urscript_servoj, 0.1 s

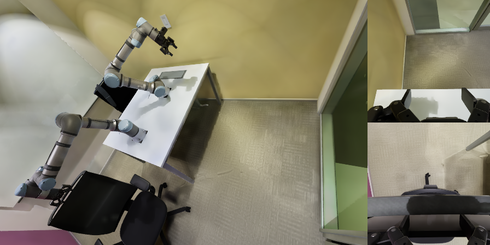R joints -180 -116 -76 -78 90 93, -133 -946 197, 0 1 -100, 5 100 1, 87. L joints -44 -53 -110 -85 70 42, 373 344 425, 49 2 -87, 1 -100 -1, 87. Camera 1159 -544 970, -56 37 -74, 82 38 -42
servoj([-3.1367, -2.0165, -1.3348, -1.3662, 1.5733, 1.6191]) # right
rq_move(2) # right
servoj([-0.7616, -0.9193, -1.9215, -1.4869, 1.2233, 0.7264]) # left
rq_move(0) # left

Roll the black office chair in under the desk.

servoj([-3.0986, -2.0049, -1.3493, -1.3630, 1.5739, 1.6654]) # right
rq_move(0) # right
